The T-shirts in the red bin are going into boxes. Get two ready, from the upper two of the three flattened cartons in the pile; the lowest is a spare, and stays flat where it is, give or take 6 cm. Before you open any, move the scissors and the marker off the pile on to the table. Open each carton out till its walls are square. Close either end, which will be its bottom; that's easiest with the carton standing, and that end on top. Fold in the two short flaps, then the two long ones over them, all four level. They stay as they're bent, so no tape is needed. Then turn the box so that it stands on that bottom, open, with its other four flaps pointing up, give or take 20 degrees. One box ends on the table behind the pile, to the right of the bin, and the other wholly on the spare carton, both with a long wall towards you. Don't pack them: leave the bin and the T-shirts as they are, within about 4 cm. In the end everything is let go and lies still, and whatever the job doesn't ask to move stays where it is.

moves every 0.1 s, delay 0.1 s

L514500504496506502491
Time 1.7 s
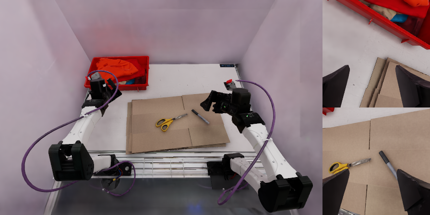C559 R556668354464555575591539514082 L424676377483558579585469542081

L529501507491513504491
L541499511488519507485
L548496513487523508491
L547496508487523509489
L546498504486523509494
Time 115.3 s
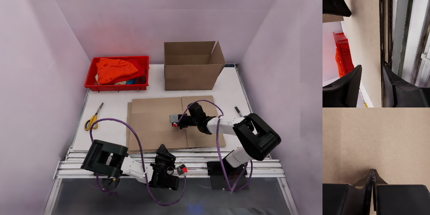C559 R511706346421556525496456590000 L496707308536541584499590456039

R503509496497500498500 L504492508497501497500
R503508495497500498500 L503489507497500497500
R504508495497500497500 L503485506498500497500
R504508494497500497500 L503484506499500497500
R504508494497500497500 L503483504
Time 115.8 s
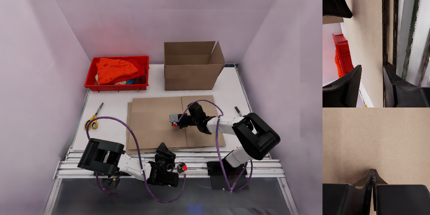C559 R511706347421556526497455589000 L496705310536542583501589455040

R504508494497500498500 L503486503
R504508495497500498500 L502486502
R504508495497500498500 L503486503
R504508495497500498500 L503486502
R504508495497500498500 L504488501
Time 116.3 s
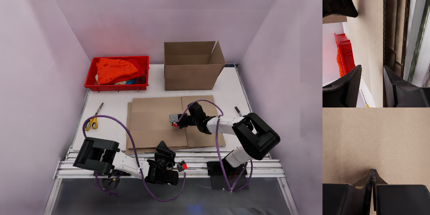C559 R511706347421556526497455589000 L495702311536542583501589455040

R504508495497500498500 L504490500
R504508495497500498500 L505491500
R504508495497500498500 L506491500
R504508495497500498500 L506491500498501498500
R504508495497500498500 L506492500498501498500
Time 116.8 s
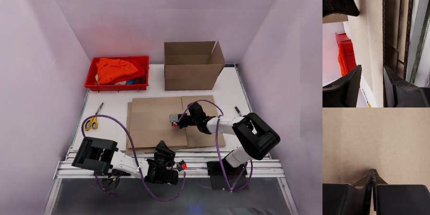C559 R511706347421556526497455589000 L495701311536542583500589455040

R504508495497500498500 L506493499498501497500
R504508495497500498500 L505496499498501498500
R504508495497500498500 L504499498
R504508495497500498500 L503501498
R504508495497500498500 L501502499
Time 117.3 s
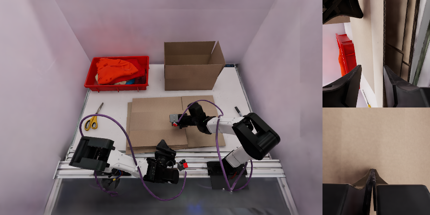C559 R511706347421556526497455589000 L496699311537542583501589454040

R504508495497500498500 L500502499
R504508495497500498500 L500502499
R504508495497500498500
R504508495497500498500
R504508495497500498500
R504507495497500498500 L503507496
R504508495497500498500 L507512493500501500500
R504508495497500498500 L521513493500505498500
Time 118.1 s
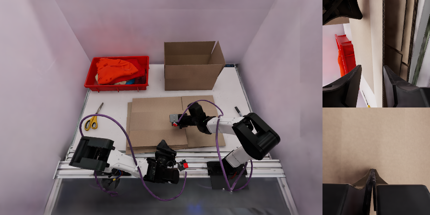C559 R511706347421556526497455589000 L497700311537543582501589454040

R504508495497500498500 L533512494500509495500
R504508495497500498500 L544507495500512492500
R504508495497500498500 L549504497500514491500
R504508495497500498500 L537503505500511493500
R504508495497500498500 L523501515500507495500
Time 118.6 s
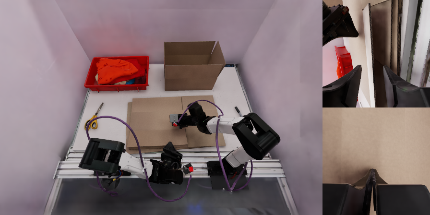C559 R511706347421556525497455589000 L509703309548541577500588453040

R504508495497500498500 L512495518500504497500
R504508495497500498500 L505493518501503499500
R504508495497500498500 L501488512
R504508495497500498500 L500481508
R504508495497500498500 L500484507500502499490
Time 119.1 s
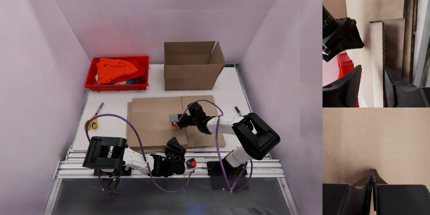C559 R511706347421556525497455589000 L512700316551540577501588453040

R504508495497500498500 L499492508500502499490
R504508495497500498500 L499502508500501500478
R504508495497500498500 L499507507500501500484
R504508495497500498500 L499509505500500500489
R504508495497500498500 L498512505
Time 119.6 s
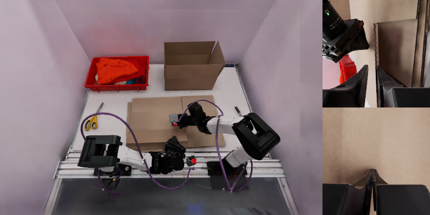C559 R511706347421556525497455589000 L513698318552540576501588453016

R504508495497500498500 L498514505
R504507495497500498500 L497514504
R504508495497500498500 L497512502501501501484
R504508495497500498500 L497510501500501500484
R504508495497500498500 L498509501500501500491
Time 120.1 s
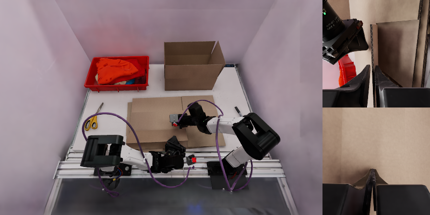C559 R511706347421556526497455589000 L513700319552540576501588452006

R504508494497500498500 L498504503
R504508494497500498500 L498504503
R504508494497500498500 L498504503
R504508494497500498500 L498503503
R503508493497500498500 L497503503
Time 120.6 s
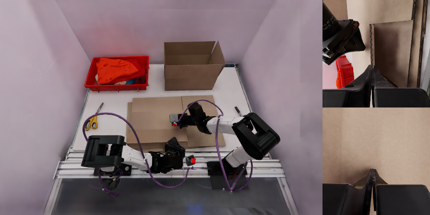C559 R511706347421556526497455589000 L513701318553540575502588452002

R503508493497500498500 L497503503
R503508493497500498500 L497503503
R503508493497500498500 L498502503
R503508493496500498500 L497502503
R503508493496500498500 L497502503
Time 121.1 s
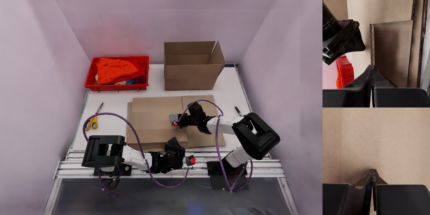C559 R511706347421556526498455589000 L513701318553539575502588452002

R503508493496500498500 L497502503
R503508493496500498500 L497502502
R503508493497499498500 L497502502
R503508493496499498500 L497502502
R503508493496499498500 L497502502
R503508493496499498500 L497502502
R504493493497499498500 L497502502
R505478493496499498500 L497502502
R506469493497499498500 L497502502
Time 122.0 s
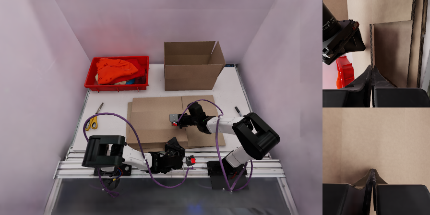C559 R511706347422557525497456590000 L513701319553539575502588452002

R518465495 L499493502498499503499
R526461502504499503500 L500484502495499505499
R532456510508499506500 L502475501492499506499
R520457514512497508500 L501476500492500504499
R508458507515494509500 L487477501487500503499
